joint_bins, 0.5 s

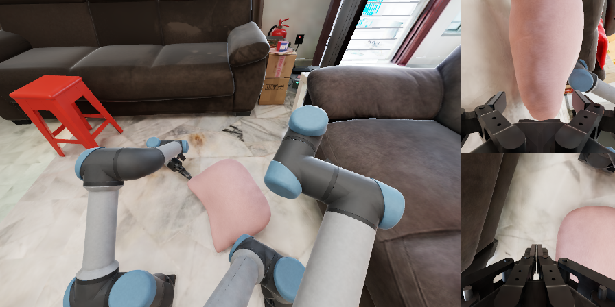R joints -215 -132 114 -86 -93 121, 268 -294 413, 17 -20 -96, -37 89 -25, 1. L joints -184 -37 74 -51 -143 93, 530 145 75, -65 -75 -16, -29 5 95, 85. Camera -70 -55 914, 68 -4 -74, -7 -100 -1

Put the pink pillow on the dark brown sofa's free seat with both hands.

128 128 128 128 128 128 1 125 125 136 122 125 127 254
